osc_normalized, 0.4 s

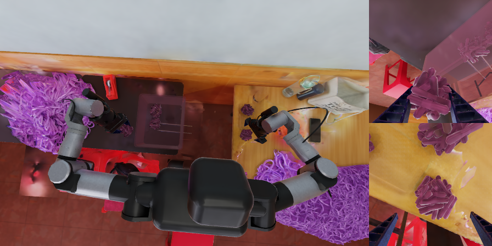R 276 -337 63, -10 2 -99, -79 -60 7, 103. L 233 403 192, -21 -27 -94, 72 -69 4, 49. Camera 195 70 1154, 10 1 -100, 8 -100 0

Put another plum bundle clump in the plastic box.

[0.000, 0.000, 0.000, 0.000, 0.000, 0.000, -1.00, -0.029, -0.593, -0.132, 0.070, -0.031, -0.212, 0.42]
